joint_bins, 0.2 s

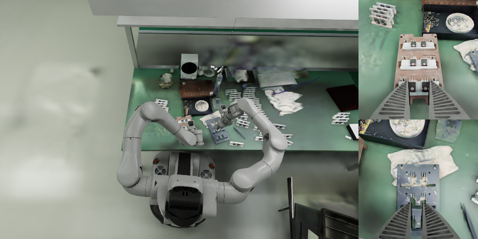R joints -7 -54 -81 -88 122 -74 -39, 541 -230 63, 16 9 -98, 40 -92 -2, 21. L joints -23 4 129 -121 -174 -45 61, 469 -8 61, 48 13 -87, 25 -97 0, 42. Camera -188 24 1378, 51 2 -86, 8 -100 2

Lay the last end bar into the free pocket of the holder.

128 128 128 128 128 128 128 44 134 148 117 137 131 159 135 82
